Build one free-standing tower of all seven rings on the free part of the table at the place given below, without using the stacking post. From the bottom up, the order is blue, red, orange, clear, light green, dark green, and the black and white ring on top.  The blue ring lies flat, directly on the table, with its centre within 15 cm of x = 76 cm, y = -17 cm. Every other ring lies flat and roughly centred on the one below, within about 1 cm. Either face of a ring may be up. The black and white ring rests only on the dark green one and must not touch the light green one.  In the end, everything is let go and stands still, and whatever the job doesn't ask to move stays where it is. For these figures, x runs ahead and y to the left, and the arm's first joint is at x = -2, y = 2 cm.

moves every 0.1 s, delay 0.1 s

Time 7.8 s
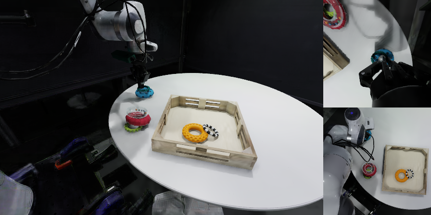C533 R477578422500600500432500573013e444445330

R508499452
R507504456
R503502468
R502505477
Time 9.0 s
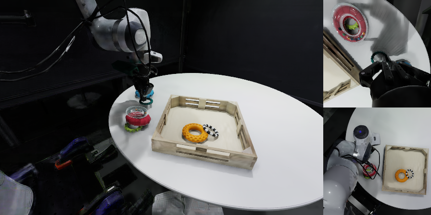C533 R481584403499600499432500573013e445440323

R503506500
R503506500
R503505500
R503503501
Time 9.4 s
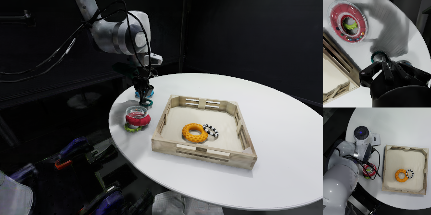C533 R481587402498600499432500573013e446441324

R503502501
R503500501501499498524
R504500501501499498524
R503499500500499498524
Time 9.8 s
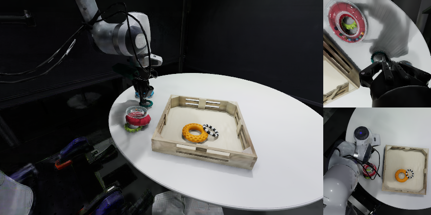C533 R481587403498600499432499573017e446442324

R503500500500499498515
R502500500500499498507
hold
hold
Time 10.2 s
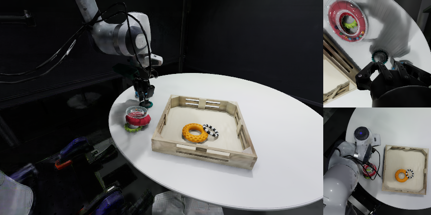C533 R482587403499600500432499574037e446442324

hold
hold
hold
hold
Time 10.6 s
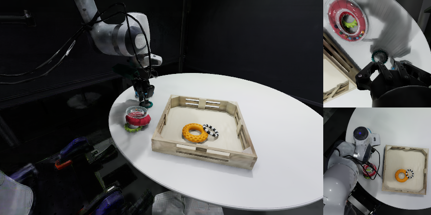C533 R481587403500600500431500573037e446442325

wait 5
R499482505
R498466510
R494461522500500501517
R489462533499500501517
R486468540499501502514
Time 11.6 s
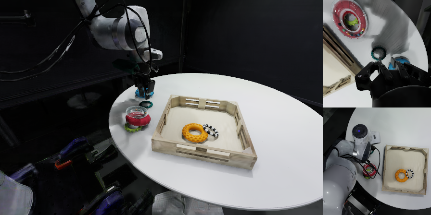C533 R482581406502600501431500572044e444440323

R484480545498501502506
R485490546498501503500
R487498544498501503500
R490503539498501504500
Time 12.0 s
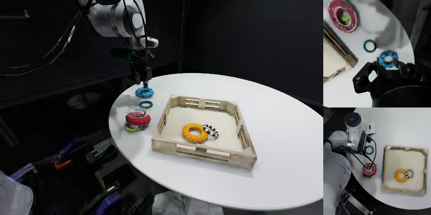C533 R479573418503600502431501572054e441440325

R492510532498502504500
R494513526498502504500
R494515521498501503500
R495514518498501503500
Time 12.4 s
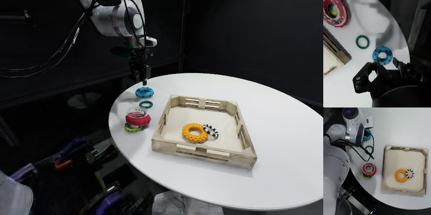C533 R477574426502600502431501572054e442444330

R495512515498501503500
R496510514498501503500
R496509512498501503500
R496508512498501502500
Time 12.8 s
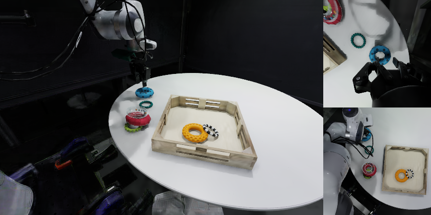C533 R476577429502600502431500572054e443447333

R495507510498501502500
R496506508498501502500
R497504506497501502500
R498503505497501502500
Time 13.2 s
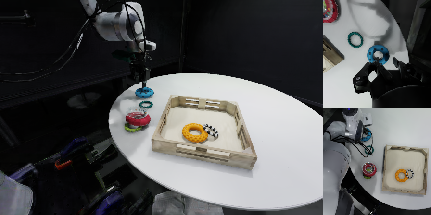C533 R476579431502600502431500572054e443449334

R499502504498501502500
R498502503
R498502503
R498502502
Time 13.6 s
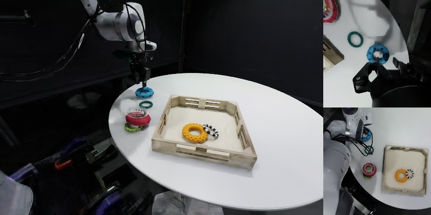C533 R476579431501600500431501573054e443449335

R497501502
R497501502
R497500501
hold
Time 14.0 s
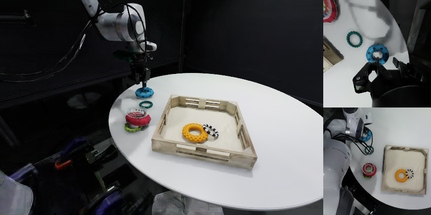C533 R476579432501600500432501573054e444450336

hold
hold
hold
hold
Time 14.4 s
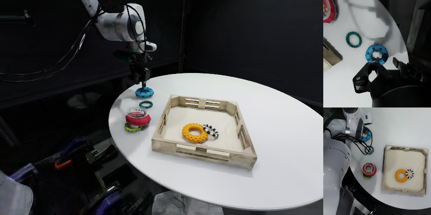C533 R475579432500600500432500573054e444451336

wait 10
R499509498
R499519498
R499526498
R500530500
R501524503
